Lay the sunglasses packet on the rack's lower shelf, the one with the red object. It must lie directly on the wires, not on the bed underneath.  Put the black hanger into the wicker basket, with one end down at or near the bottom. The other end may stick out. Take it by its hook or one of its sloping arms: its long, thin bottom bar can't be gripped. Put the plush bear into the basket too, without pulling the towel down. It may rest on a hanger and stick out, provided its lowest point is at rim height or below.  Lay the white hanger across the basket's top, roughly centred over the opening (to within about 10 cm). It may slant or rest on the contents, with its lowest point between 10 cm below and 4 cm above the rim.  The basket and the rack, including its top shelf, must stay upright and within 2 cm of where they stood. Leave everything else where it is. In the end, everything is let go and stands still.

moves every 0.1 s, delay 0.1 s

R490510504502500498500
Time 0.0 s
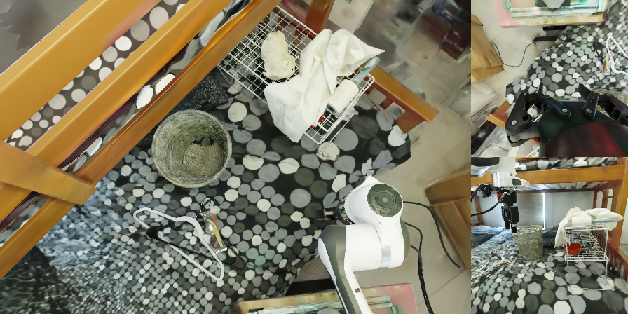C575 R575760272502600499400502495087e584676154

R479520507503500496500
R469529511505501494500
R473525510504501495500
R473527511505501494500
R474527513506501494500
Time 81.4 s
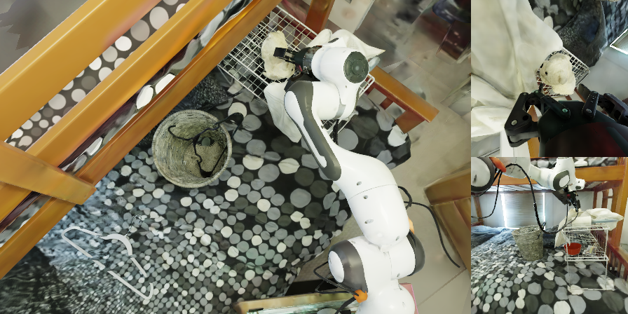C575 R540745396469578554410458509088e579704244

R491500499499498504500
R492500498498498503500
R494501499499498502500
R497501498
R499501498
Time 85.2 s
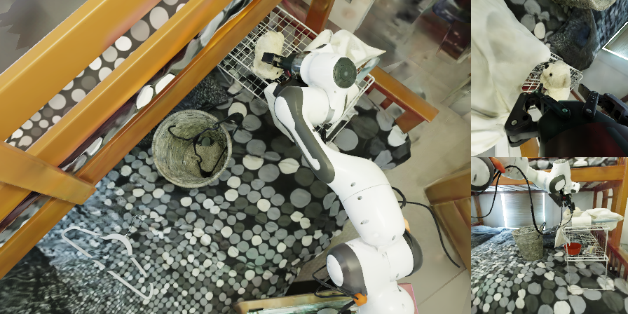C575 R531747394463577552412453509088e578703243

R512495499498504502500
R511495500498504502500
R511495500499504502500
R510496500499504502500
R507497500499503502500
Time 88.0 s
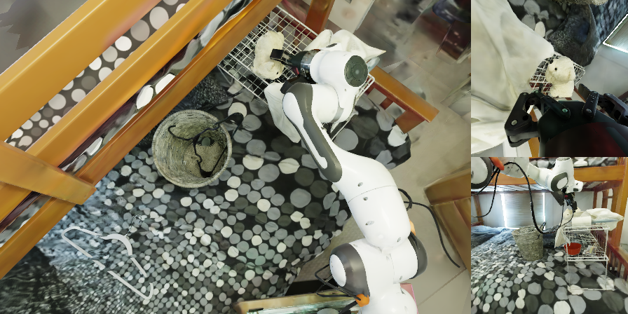C575 R536745394463577552414451512088e579703242

R489512516509478501500
R488515521507483502500
R487516524505489503500
R486516525504493504500
R487517524503495505500
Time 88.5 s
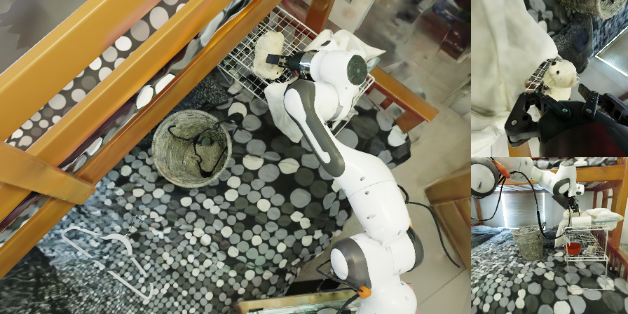C575 R532750396456575550412453493088e580707246

R490517522502496504500
R492517520501497507500
R494515519501498509500
R495512517500498511500
R496509516500498512500
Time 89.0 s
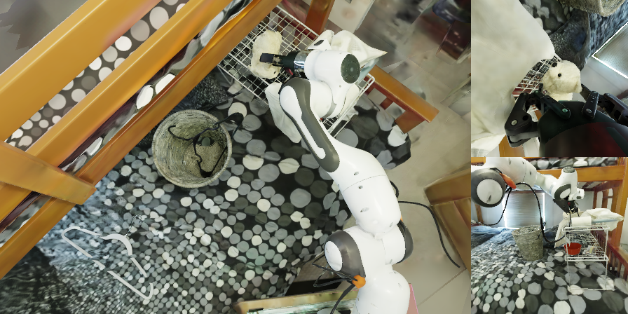C575 R527754399452573549415449492088e579714250

R496507515501498513500
R496507514501498513500
R497506513501498512500
R500505512501499509500
R503504511502499507500
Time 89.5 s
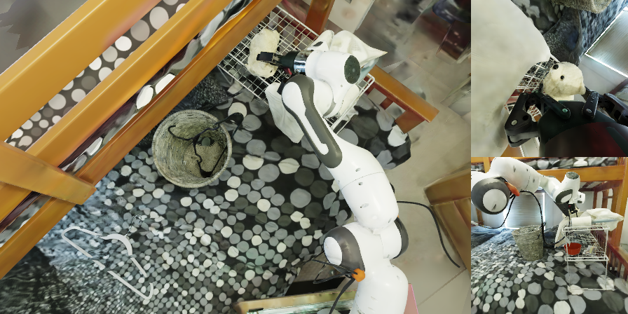C575 R524756401444568547421440493088e579718252

R504503511502499506500
R505502510502499505500
R506502510502499504500
R506502510503499504500
R506501509502499503500
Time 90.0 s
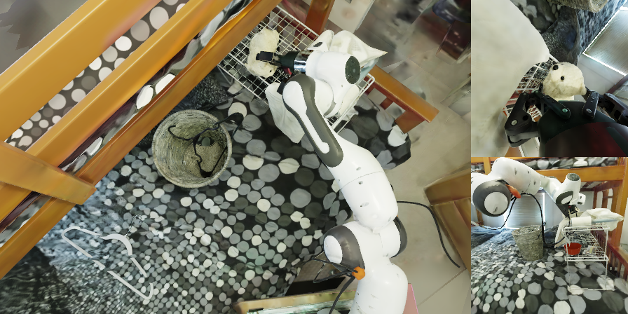C575 R523757402442566547422437492088e579720253

R506501508502499502500
R505502505
R504502503
R503503501
R502503500
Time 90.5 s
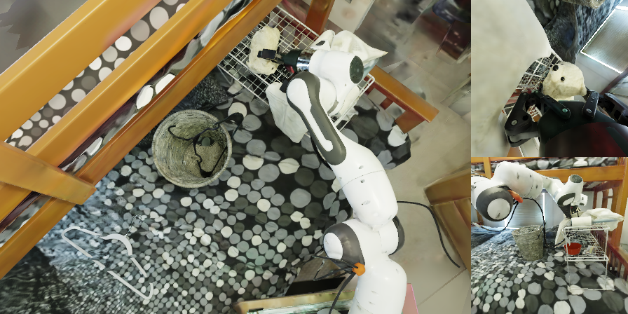C575 R524756404440563548424435490088e580723254

R502503499
R501502499
R501502499
R501502499
R501502499
R501502499
R501502499
R501502499
R501502499
R501502499499500500460
R501502499499500500460
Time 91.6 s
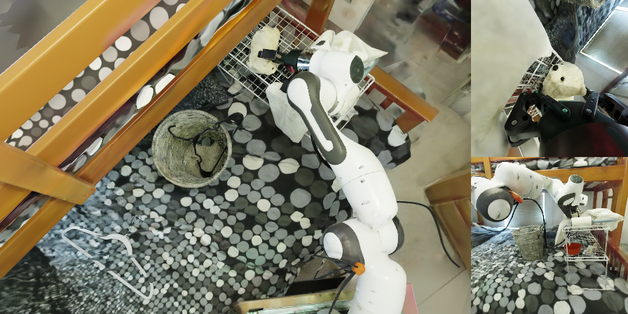C575 R524757404439563548424435490086e580723255

R501502499499500500460
R500503499499500500460
R500503499499500500460
R500503499499500500460
R500503499
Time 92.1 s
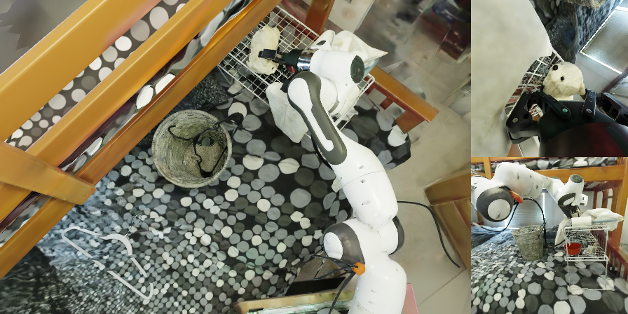C575 R525756404439564548424435490081e580722254

R500503499
R500503499
R500503499
R500503499
R500503499
R500503499
R500503499
R500503499
R500503499
R500503499
R500503499
R500503499
R500503499
R500503499
R500503499
R500503499
R497487495
R494471491
R482460479498501496490
R470450467497503493490
R461453458495504490490
R458462452494505489490
R462472450493506488490
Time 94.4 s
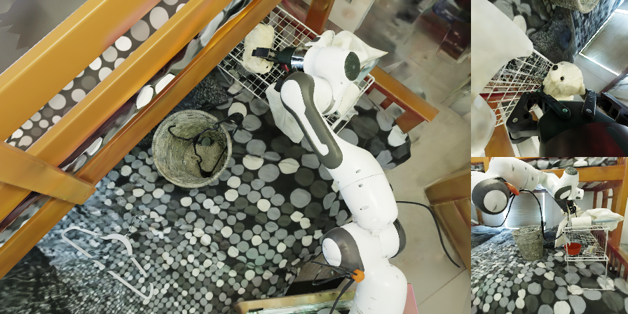C575 R517747399442566547422438490081e577717251

R476481459494506490490
R480488460495506490490
R480492458496506490490
R476494454496506490490
R480491460497506492490
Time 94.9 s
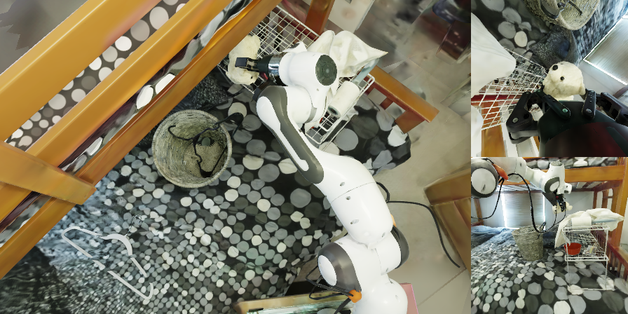C575 R506745387451575544415447495081e572706244

R479492459498506492490
R480495459499507492490
R477498455499507491490
R481495463500506493490
R480496462501506494490
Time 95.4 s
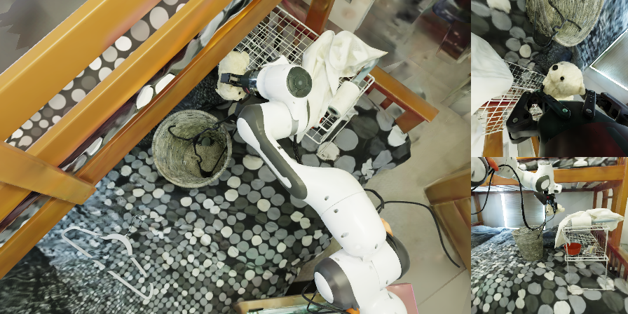C575 R497748375459582541410456499081e568699238

R481498461501506494490
R478501457501506493490
R481497463501506495490
R480498463502506495490
R480499462502506495490
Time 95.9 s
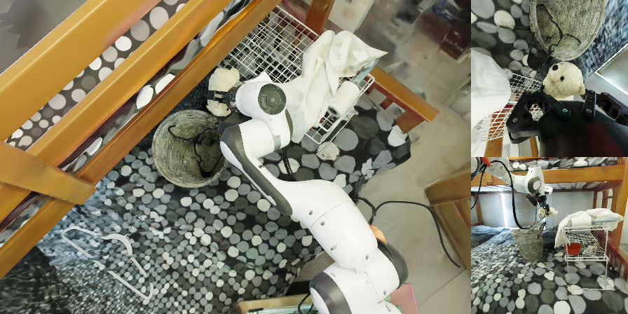C575 R488754363468586539407464502081e564694232

R478502459502506495490
R481499464503506496490
R480499463503506497490
R479501462503506497490
R477503459503506497490
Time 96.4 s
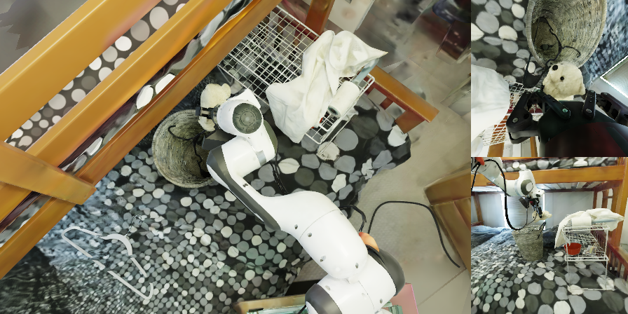C575 R481760353475589538405470505081e561692228

R480500465503505498490
R478500464503506498490
R478500463504506498490
R475502460504506497490
R479498465504505499490
